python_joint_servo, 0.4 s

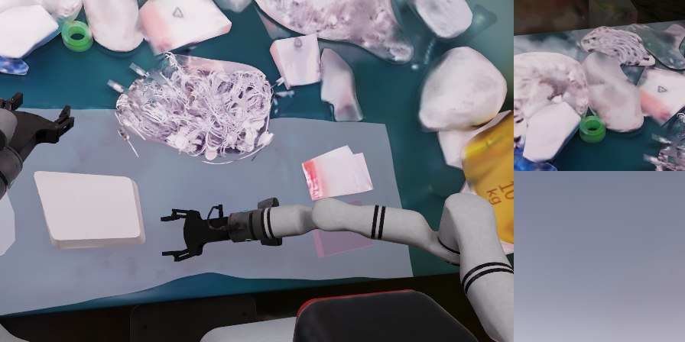R joints 47 104 -161 -73 -51 -16 -88, 234 122 44, -1 82 -58, -100 -2 -1, 63. L joints -9 -114 47 115 131 90 -151, 419 328 225, 78 -21 -60, -26 -97 0, 64. Camera 153 197 858, 24 -30 -92, -8 -95 29
right.servo_j([0.819, 1.812, -2.805, -1.271, -0.889, -0.285, -1.539])
right.gripper.move(0.063)
left.servo_j([-0.165, -1.985, 0.813, 2.009, 2.286, 1.566, -2.635])
left.gripper.move(0.064)

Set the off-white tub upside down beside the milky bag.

right.servo_j([0.930, 1.513, -2.874, -1.614, -0.848, -0.187, -1.372])
right.gripper.move(0.064)
